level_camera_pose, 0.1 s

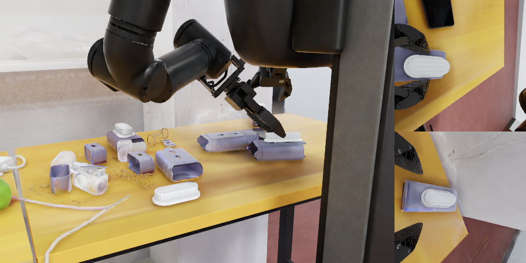R 227 224 1269, -3 71 70, 100 -1 5, 92. L 207 248 929, 72 69 -9, 9 -22 -97, 50. Camera 309, 0 25 97, 100 0 0
R557556567497571570600499505092 L552562482572569491509478403050

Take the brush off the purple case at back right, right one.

R555556572503571571600500496092 L552562482572569492509479403013
